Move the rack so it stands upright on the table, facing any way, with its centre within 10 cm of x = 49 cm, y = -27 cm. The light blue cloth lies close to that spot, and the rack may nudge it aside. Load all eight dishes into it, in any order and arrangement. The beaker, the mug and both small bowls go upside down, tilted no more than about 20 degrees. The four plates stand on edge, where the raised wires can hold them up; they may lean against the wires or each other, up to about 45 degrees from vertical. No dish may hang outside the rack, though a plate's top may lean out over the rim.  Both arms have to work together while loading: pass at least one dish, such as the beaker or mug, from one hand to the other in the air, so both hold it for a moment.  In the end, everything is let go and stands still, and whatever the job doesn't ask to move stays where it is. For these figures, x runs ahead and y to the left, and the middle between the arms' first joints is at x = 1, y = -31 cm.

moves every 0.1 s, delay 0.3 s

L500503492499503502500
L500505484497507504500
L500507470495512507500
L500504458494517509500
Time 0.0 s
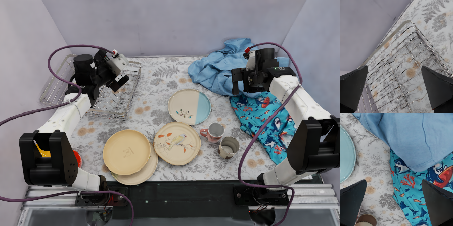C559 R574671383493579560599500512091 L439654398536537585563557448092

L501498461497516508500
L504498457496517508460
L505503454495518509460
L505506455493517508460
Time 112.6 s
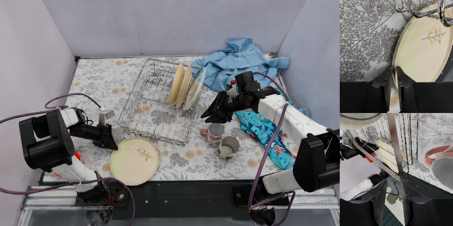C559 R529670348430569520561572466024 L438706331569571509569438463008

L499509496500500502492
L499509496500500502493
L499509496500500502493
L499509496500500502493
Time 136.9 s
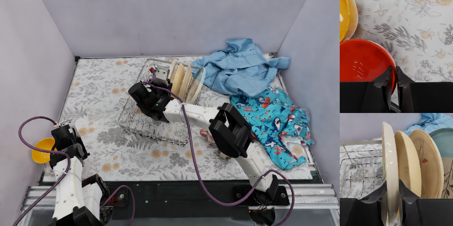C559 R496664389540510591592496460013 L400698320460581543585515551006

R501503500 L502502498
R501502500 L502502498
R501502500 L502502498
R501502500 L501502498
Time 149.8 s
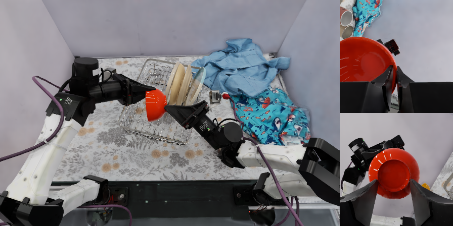C559 R495628337431463563500586550072 L485620344580539546513414550006

R501505499 L498502503
R501505499 L498502503
R510505499 L498502503
R517505499 L499501503
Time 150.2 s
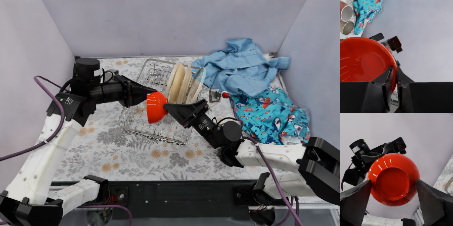C559 R495628337431463563500586551074 L486621343581539544513415551006

R521504499 L499501503
R522502499 L499501503
R519501499 L499501503
R516505499
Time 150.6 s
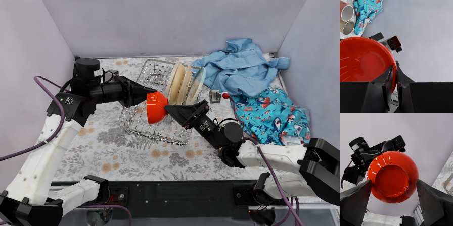C559 R496629336430464562500586550074 L486621343581539544514415551006

R514507500
R514507500
R513506500
R514506500499501500500
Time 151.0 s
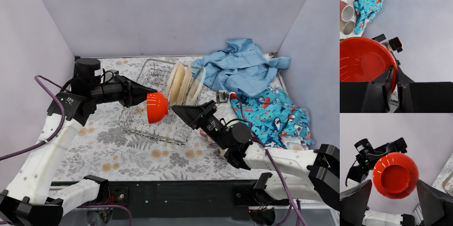C559 R501629336430463562500586551074 L486621343581540544514415551006

R511505501
R508505501
R506503501
R506502501
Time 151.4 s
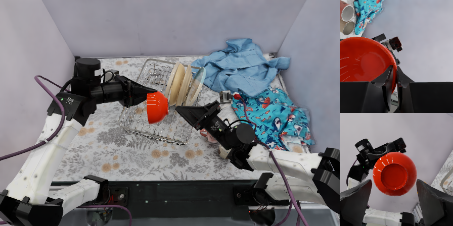C559 R504629336430463562500586551074 L486621343581540544514415551006

R506502501
R506502501
R505502501
R502502501
R501502501
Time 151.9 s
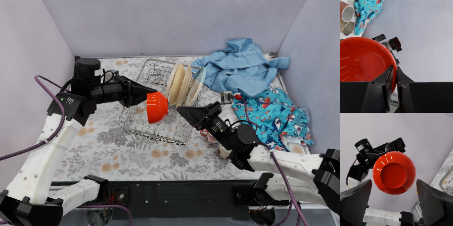C559 R505630336431463562500586551074 L486621344581540544514415551006

R500502501
hold
hold
hold
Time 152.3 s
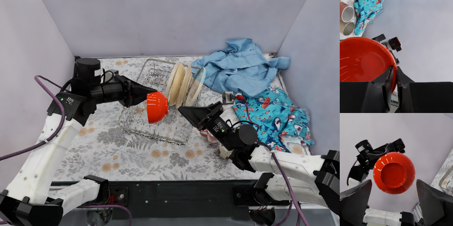C559 R506630336431463562500586551074 L486621344581540544514415551006

hold
R494500500
R490499501
R486499501
R486495501
R487488500503501502500
R488482501505501503500
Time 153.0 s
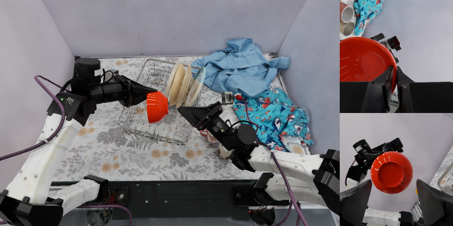C559 R505632337430465563501587549074 L486621344581539544513415551006

R489481502505502503500
R489481501506502504500
R492480500506502504500
R495480500506502504500
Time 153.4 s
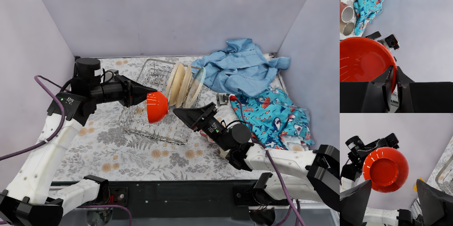C559 R501634337429469563503588547074 L486621344581539544513415551006

R498480500505502504500
R499479500505502504500
R499480500505502504500
R499480500505502504500
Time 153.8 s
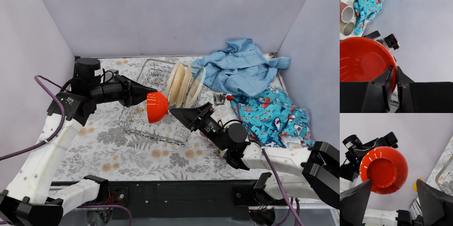C559 R499634337429469563503588548074 L486621344581539544513415551006

R499482499505502504500
R500488499504501503500
R500495499
hold
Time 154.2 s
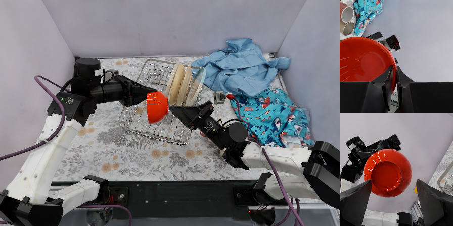C559 R499631337430465562501586550074 L486621344581539544513415551006

R499502501
R499503501
R499503501
hold
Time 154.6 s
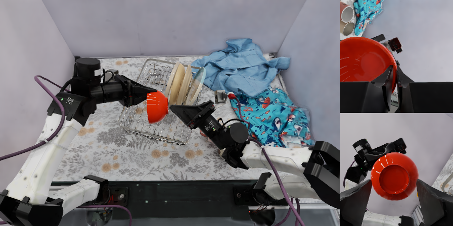C559 R499629337431462562500585553074 L486621344581539544513415551006

hold
R497500500
R494500500
R491500500
R490499499
R490499499
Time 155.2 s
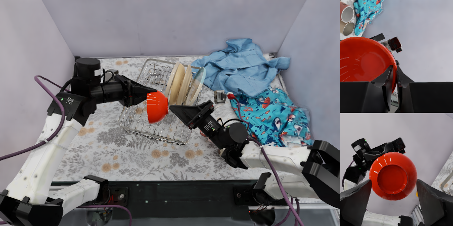C559 R498629337431463562501585552074 L486621344581539544513415551006

R494498499
R497499500
hold
hold
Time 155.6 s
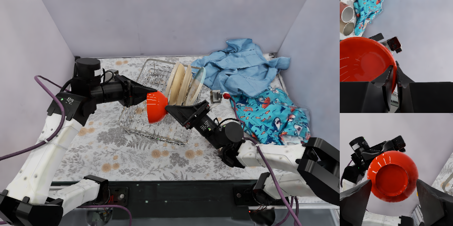C559 R495629337430463561500585552074 L486621344581539544513415551006

hold
R500499500499500500463
R500500500499500500463
R500501500499500500473
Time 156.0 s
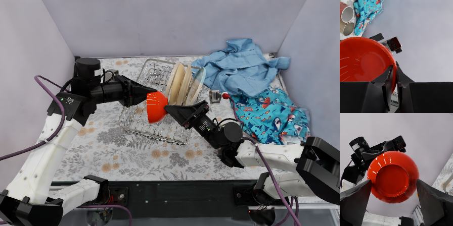C559 R495629337431463562500585552074 L486621344581539544513415551006

R499501498500499500483 L503500496
R499501498500499500483 L503500496
R499501498500499500483 L503500496
R499500498 L502500496
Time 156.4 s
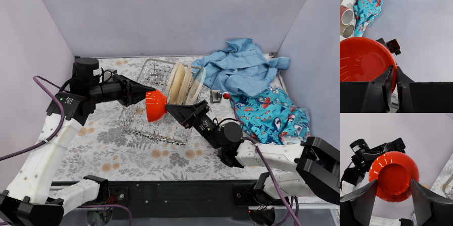C559 R495629337432463563501585552055 L485621345580539546512415551006

R499501498 L502500496
R499501498 L502500497
R499501498 L502500497
R499501498 L502500497
R499501498 L502500497
L502500497
R499501498 L502500497
R499501498 L502500497
L502500497
L502500497
R499501498 L502500497
L502500497
R499500498 L502501497499501500521
R499499498 L502501497499501500521
R499499498 L502501497499501500519
R502499502 L496501503
R504499505 L481501506499497501500
R504499505 L470499507
R503499505 L457500507500498504500
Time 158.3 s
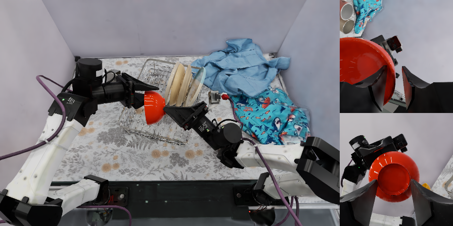C559 R494629336430462561500585552055 L487621343582539543514415551026

R502499503 L454499504501500507500
R503498503 L467496500502503507500
R501500505500501498490 L471508499501505512500
R499501507501500495490 L472520498500506516500
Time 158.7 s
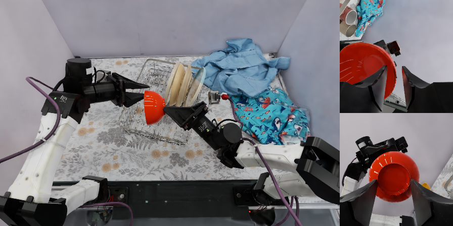C559 R494629336430463561500585552055 L478622346579541546512417554026

R498501508502500494490 L473524499500505517500
R494500509503498490490 L468528500500504519510
R491501510505497487490 L466531498500504521510
R490502511506497486490 L465530500501503522508
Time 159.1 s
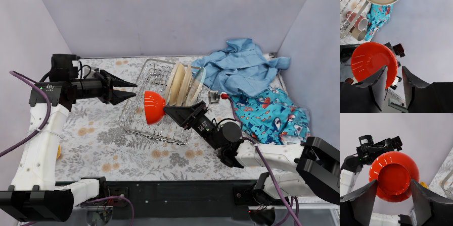C559 R494632338429467562504586551055 L467625348574550545522419554026

R489505511506497484490 L461532499500503523500
R488509511506497482490 L459533498500503523500
R487511512505496481490 L458532497500503523500
R487514514505497480490 L455531496500503523500
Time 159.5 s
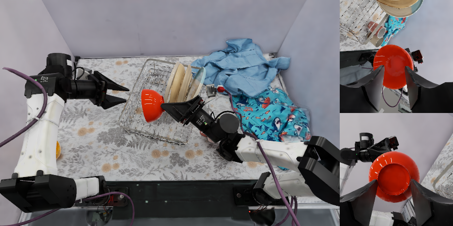C559 R492632341425472560511584553055 L460632348568560542534423555036

R487517515504497479490 L455531494499504523500
R486520515504497478490 L453531493498504523500
R487520515504496478490 L452531492497504524500
R488518515505497479490 L451531490496504523500
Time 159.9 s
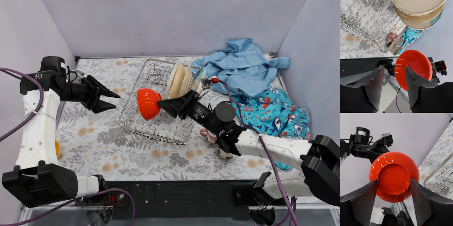C559 R489633345419483556523579557055 L448642348555572541549432554036

R489518515505497479490 L450532488496504523500
R492515510504498484490 L462525489496504518500
R492515511504497484490 L462527488494504518500
R493515512504497484490 L461527488494504518500
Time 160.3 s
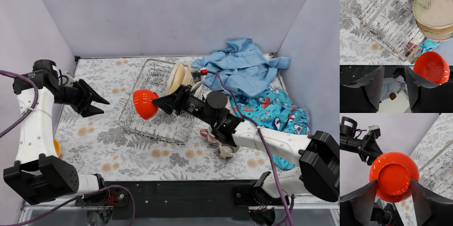C559 R486637349415495553534572560055 L437648347543581540560441554036

R491514516505497482490 L453531486493503520500
R493510513504498486490 L461526488494502516500
R493511512504498486490 L460524489495503517500
R493513512504498485490 L458524490495504518500
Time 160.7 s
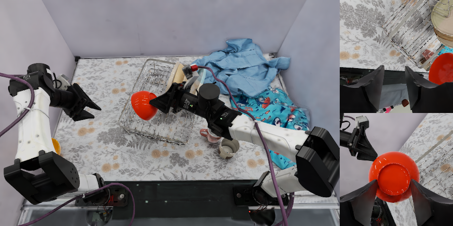C559 R483641352414508550543564563055 L426655344530588537570453554036

R492514515505498483490 L451527489494504520500
R494511512504498486490 L459522490495503517500
R495512512504498485490 L458523490494503517500
R494513512504498484490 L456523489494503518500
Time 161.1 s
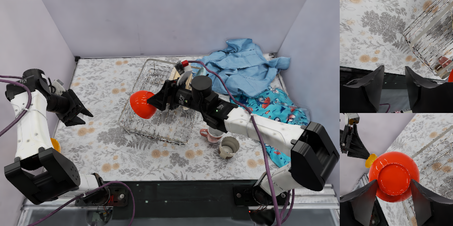C559 R480643355414518549549557566055 L416661342519592534576464554036

R492513515505497482490 L450526487494503520500
R494512512504498486490 L458521489494502517500
R495514511504498485490 L457521489494502518500
R495515511504498483490 L455520490494502519500
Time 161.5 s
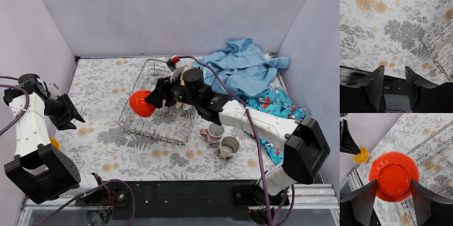C559 R478645358416526547554549568055 L408667340509595531581475554036

R492514514505497482490 L449524487493502520500
R494511511505498485490 L458519489494501517500
R496514510504498484490 L456518490494502518500
R496516509504498483490 L456518490494502518500
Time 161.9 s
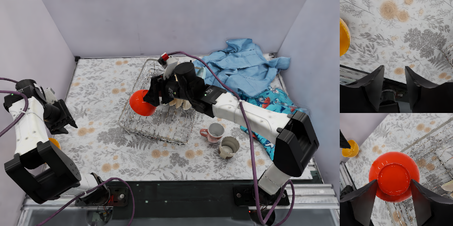C559 R475648362419537546558539571055 L397674337495596528584489553036

R493514511504498483490 L453520488494501519500
R493513508504498485490 L456518488494501517500
R493517508504497482490 L467511492495501513500
R493517510504497481490 L477504495496501510500
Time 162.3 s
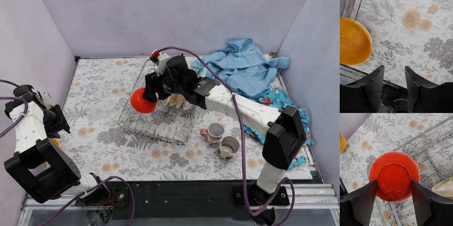C559 R474650367424546545561529573055 L387679335483595525585501552036

R493516511505497481490 L484501496496500507500
R497515507503498485490 L488501494496500505500
R500516503503498485490 L490502493496499504500
R500513503502498487490 L491502493496499503500
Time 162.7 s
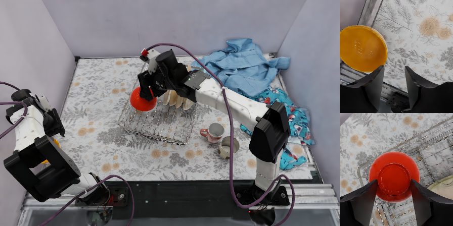C559 R471652370428553545562520576055 L382682334476594525586508551036

R497510505503498488490 L492502494496499503500
R496510504503498488490 L495501495497499502500
R497512504503498487490 L497500497
R497512503503498487490
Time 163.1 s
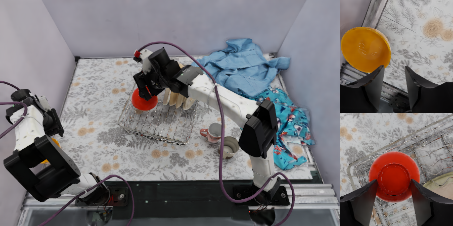C559 R470655372434561545563511577055 L380682334473594523585512551036

R498511501502499490490
R501510499501499492490
R502508498501499494490
R501504499502499496490
